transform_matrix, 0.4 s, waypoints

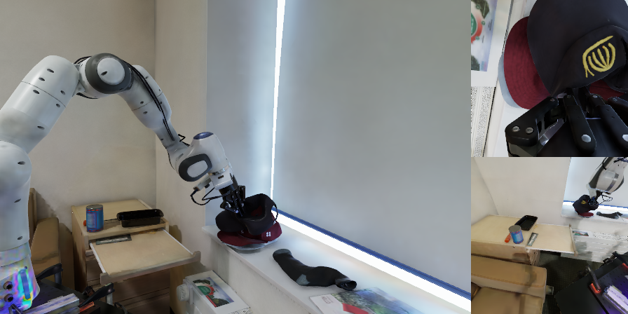R 667 -311 177, 46 -20 -87, 84 -22 50, 12. Camera -392 -827 531, 88 45 -12, 46 -89 3
matrix: 0.289 0.841 0.458 0.667 0.955 -0.217 -0.203 -0.311 -0.071 0.496 -0.865 0.177; gripper: 0.012

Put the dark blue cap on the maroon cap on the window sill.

matrix: 0.290 0.835 0.468 0.669 0.954 -0.211 -0.214 -0.313 -0.080 0.509 -0.857 0.178; gripper: 0.000
